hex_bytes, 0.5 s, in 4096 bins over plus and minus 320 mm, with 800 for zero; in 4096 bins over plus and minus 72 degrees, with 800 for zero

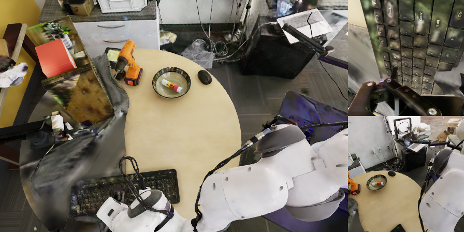R -233 885 70, -41 83 38, 8 44 -89, 85. Camera 915, 0 89 46, 100 0 0

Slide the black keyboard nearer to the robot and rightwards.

8996CB86A8408C18C4083
